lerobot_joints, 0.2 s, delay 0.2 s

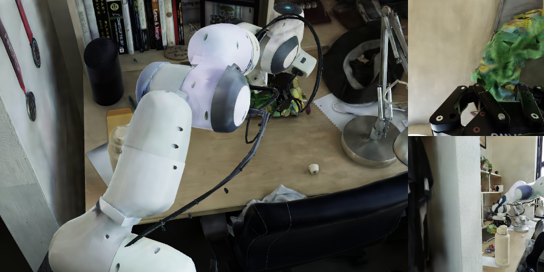R joints -3 54 -11 -73 10 127 43, 733 -145 43, -1 -2 -100, 87 50 -2, 48. Camera -338 -253 1175, 61 19 -77, 28 -96 -1
{"j1.pos": -3.3, "j2.pos": 54.5, "j3.pos": -11.0, "j4.pos": -72.8, "j5.pos": 9.7, "j6.pos": 126.6, "j7.pos": 43.2, "grip.pos": 54}

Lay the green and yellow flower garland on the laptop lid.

{"j1.pos": -3.7, "j2.pos": 54.9, "j3.pos": -10.8, "j4.pos": -72.0, "j5.pos": 10.5, "j6.pos": 126.1, "j7.pos": 42.5, "grip.pos": 9}
